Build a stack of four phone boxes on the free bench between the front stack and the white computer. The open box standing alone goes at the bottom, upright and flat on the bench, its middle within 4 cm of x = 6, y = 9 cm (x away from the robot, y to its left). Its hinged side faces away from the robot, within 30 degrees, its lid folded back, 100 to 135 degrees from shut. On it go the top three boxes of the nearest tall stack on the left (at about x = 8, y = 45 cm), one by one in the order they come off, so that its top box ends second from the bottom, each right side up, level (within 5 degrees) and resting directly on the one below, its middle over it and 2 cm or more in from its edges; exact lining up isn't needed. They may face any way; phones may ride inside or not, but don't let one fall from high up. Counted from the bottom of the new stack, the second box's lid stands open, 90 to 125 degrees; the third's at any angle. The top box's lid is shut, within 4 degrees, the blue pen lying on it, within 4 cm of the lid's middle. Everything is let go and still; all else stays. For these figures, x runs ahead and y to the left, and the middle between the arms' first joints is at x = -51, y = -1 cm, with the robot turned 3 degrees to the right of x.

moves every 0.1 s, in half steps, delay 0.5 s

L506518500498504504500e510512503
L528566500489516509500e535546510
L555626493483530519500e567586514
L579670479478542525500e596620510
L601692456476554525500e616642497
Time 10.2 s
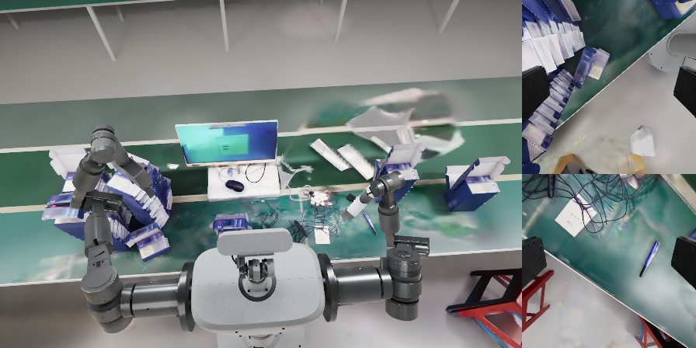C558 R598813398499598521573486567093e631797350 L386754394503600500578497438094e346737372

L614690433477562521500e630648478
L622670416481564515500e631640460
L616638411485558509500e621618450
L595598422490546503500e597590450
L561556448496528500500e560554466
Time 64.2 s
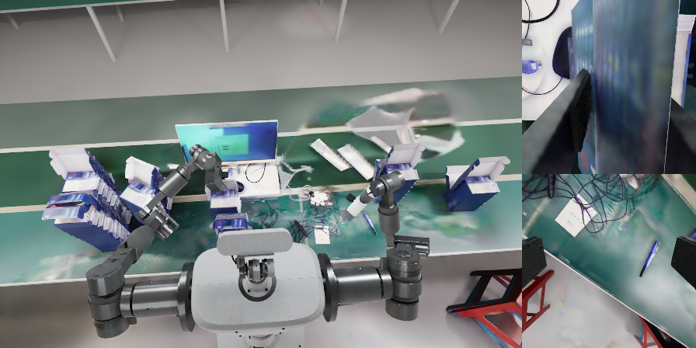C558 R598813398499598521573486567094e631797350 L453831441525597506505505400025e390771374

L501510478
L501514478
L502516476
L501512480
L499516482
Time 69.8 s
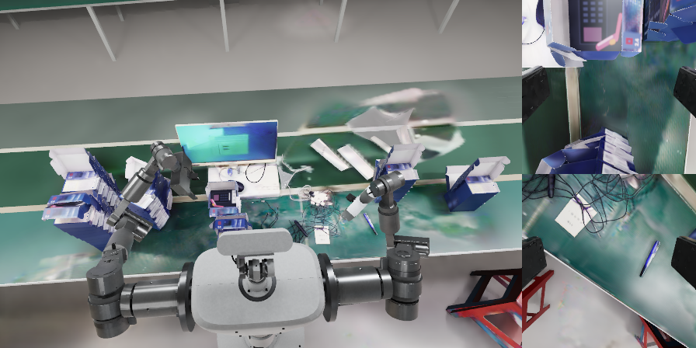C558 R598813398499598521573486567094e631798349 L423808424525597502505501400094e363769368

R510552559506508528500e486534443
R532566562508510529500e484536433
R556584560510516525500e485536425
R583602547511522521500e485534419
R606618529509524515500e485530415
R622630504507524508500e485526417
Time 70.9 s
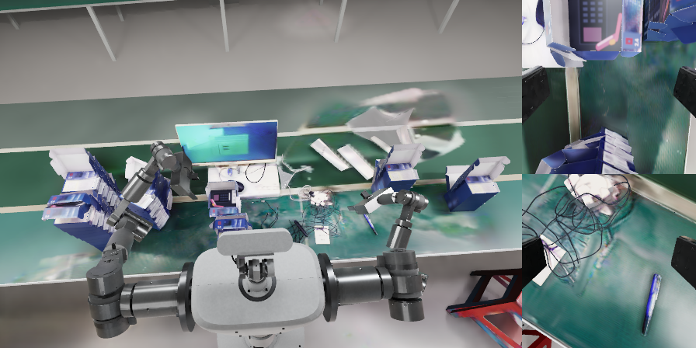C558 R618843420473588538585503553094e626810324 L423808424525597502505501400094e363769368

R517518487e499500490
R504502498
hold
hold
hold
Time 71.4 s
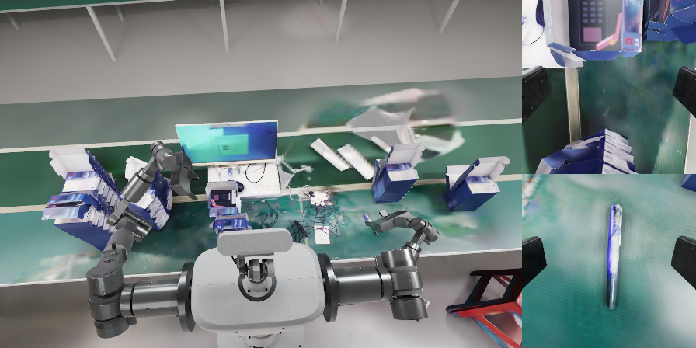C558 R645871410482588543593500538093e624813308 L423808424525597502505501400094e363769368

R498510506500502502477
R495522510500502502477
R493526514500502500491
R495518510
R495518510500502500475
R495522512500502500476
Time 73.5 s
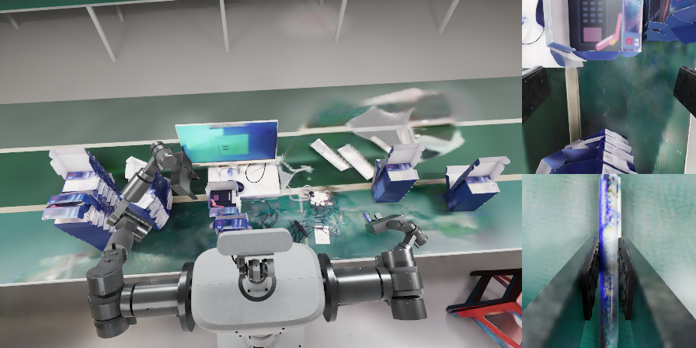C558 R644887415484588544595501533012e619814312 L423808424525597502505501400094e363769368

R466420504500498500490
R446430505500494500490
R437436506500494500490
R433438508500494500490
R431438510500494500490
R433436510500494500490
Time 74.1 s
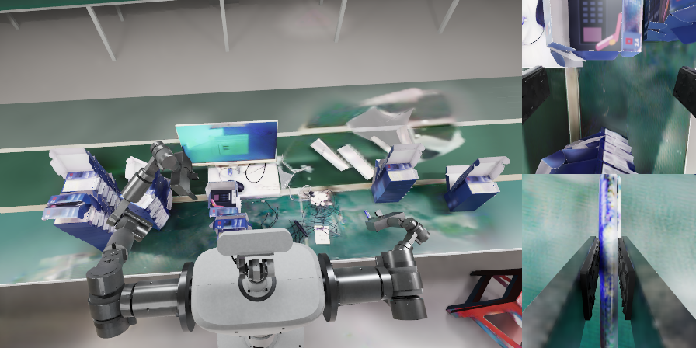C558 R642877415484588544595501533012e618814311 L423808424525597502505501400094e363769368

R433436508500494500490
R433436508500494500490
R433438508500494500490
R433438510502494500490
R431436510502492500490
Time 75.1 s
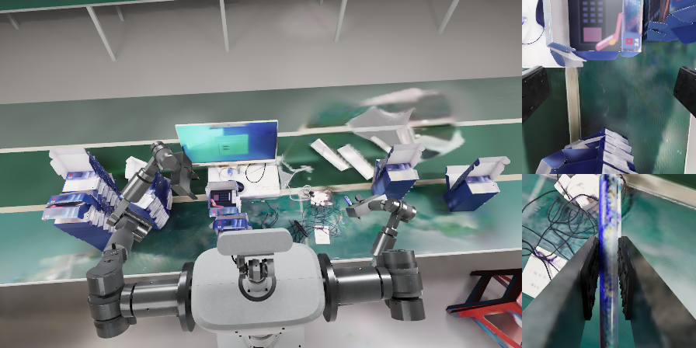C558 R606842419479588542590501543012e607814324 L423808424525597502505501400094e363769368

R433434510502494500490
R431436510500494500490
R431436510500494500490
R433434510502494500490
R462460506
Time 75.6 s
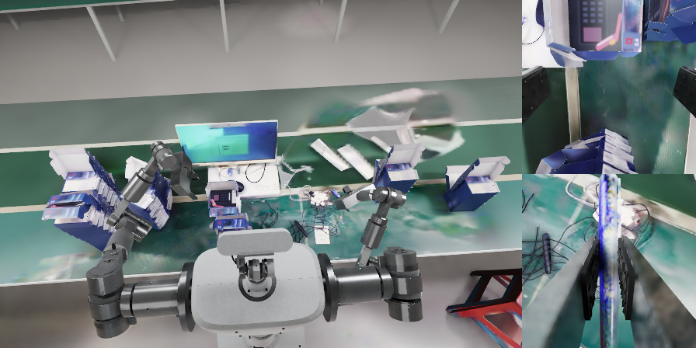C558 R590827421477588541588501548012e600811335 L423808424525597502505501400094e363769368

R488488501
hold
hold
hold
R492502505e498498504
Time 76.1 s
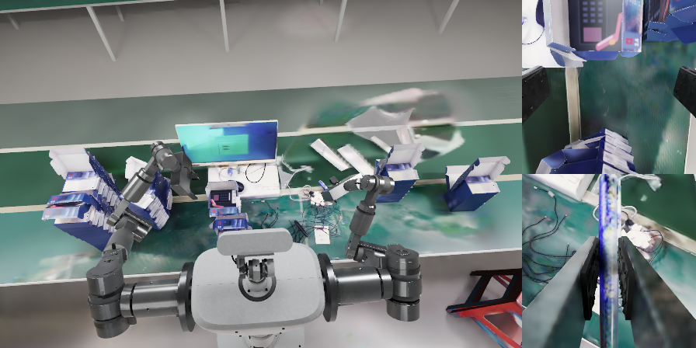C558 R572810424474588540585501553012e591805349 L423808424525597502505501400094e363769368

R465504516500494502490e485494509
R428506529500488504490e471490514
R391508541497484508490e457484521
R359510547497480508490e446480525
R331512545499476508490e436476524
R309516536499474508490e428472523
R296518525500474506490e424466523
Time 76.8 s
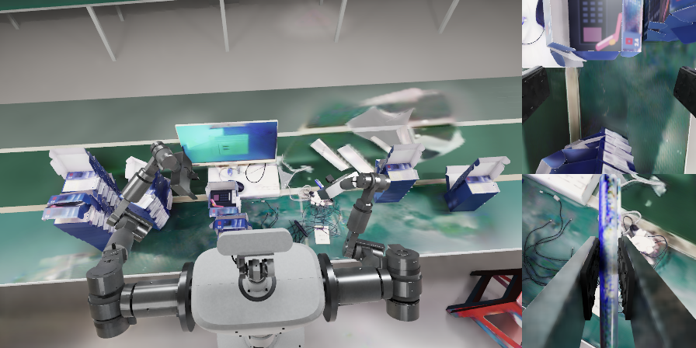C558 R568811425473588539584502554012e588804351 L423808424525597502505501400094e363769368

R291520513500474504490e422462523
R292526499500474500490e423458519
R303530485502476498490e425458515
R321534475502478496490e431458512
R344536470502482494490e435458508
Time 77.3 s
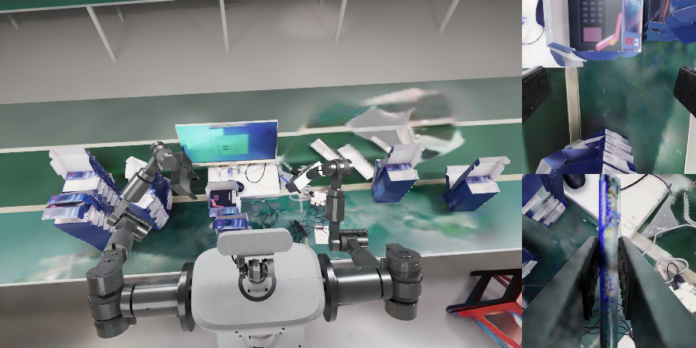C558 R526816436461587531572508569012e573798356 L423808424525597502505501400094e363769368

R370536470504486494490e442462504
R395534473506488492490e452468501
R423530479505490492490e460472501
R447522485504492496490e472478500
R471514490e484490499
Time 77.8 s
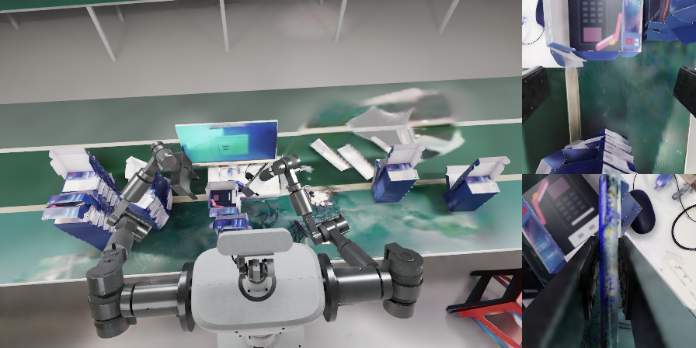C558 R476825434456587522555507583012e555788360 L423808424525597502505501400094e363769368

R488506495e492494499
hold
hold
hold
hold
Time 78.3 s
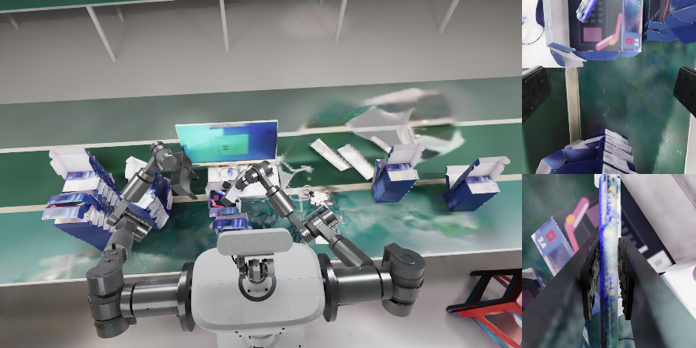C558 R454833429458588522548501588012e544781361 L423808424525597502505501400094e363769368

R496510504
R490520507
R488522507
R488520507
R490522507
R488522507
R488524507
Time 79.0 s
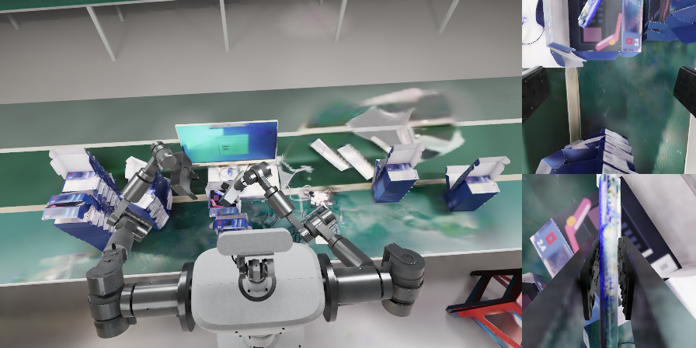C558 R453835429458588522548501588012e543780361 L423808424525597502505501400094e363769368

R488522507e493482512
R492518505e497486512
R496514506
R498512502
R498510500
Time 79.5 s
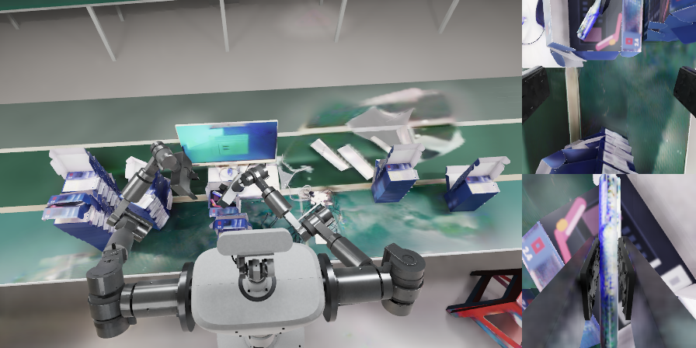C558 R450841431459588522548501588012e541778361 L423808424525597502505501400094e363769368

R500506500500500498515
R500502500500500498515
R500500502500500500508
hold
hold
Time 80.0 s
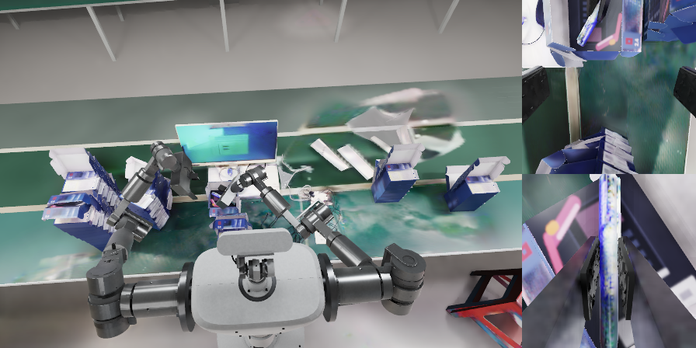C558 R448845432458588522548501588012e540776363 L423808424525597502505501400094e363769368

hold
R508462495500500500506
R517426489500500500506
R533422484500500500511
R549430479500500500509
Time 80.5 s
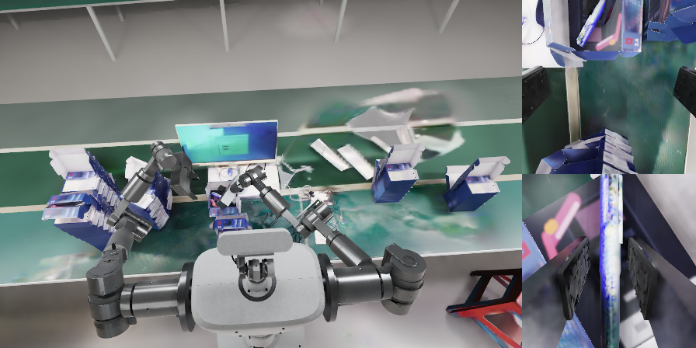C558 R448846432459589522548500588027e541776363 L423808424525597502505501400094e363769368

R556436477500500500512
R554434477500500500509
R554434475500500500512
R554434477500500500510
R531462488e525500516
R508490499e513498511
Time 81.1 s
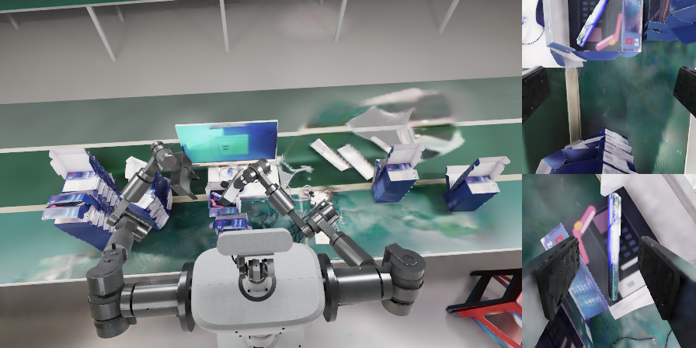C558 R456825427458588522547500588048e547780364 L423808424525597502505501400094e363769368

hold
hold
hold
hold
hold
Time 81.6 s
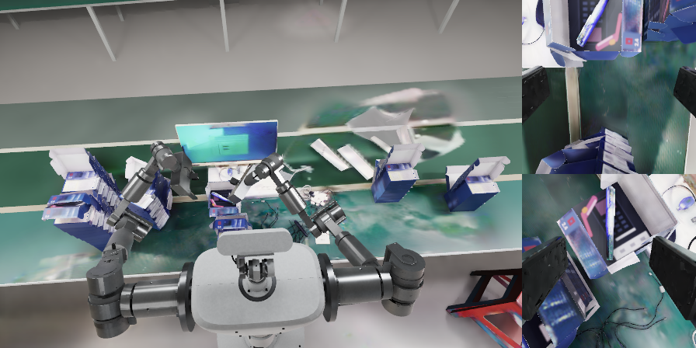C558 R466813423458588522547500588060e553782366 L423808424525597502505501400094e363769368

hold
hold
hold
hold
hold
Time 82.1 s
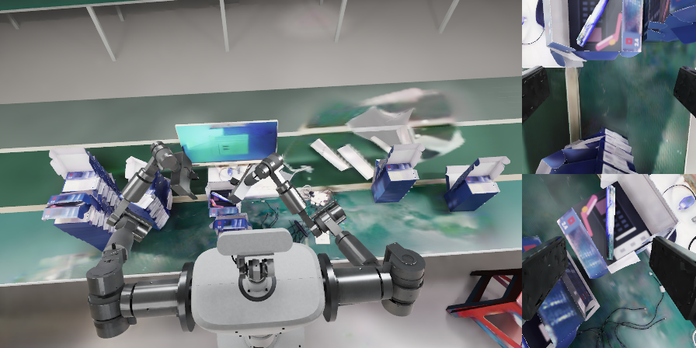C558 R466813422458588522547500588060e554782366 L423808424525597502505501400094e363769368

hold
hold
hold
hold
hold
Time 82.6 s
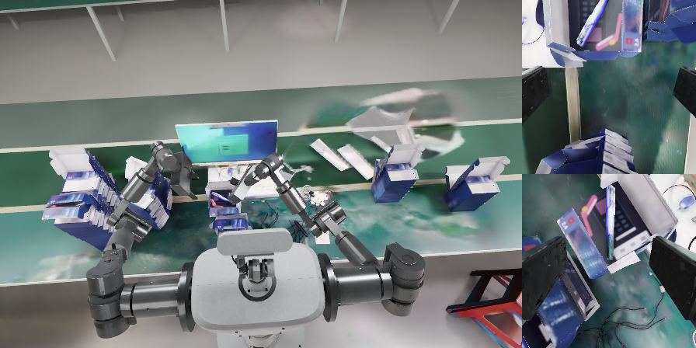C558 R466814422458588522547501588060e554782366 L423808424525597502505501400094e363769368

done
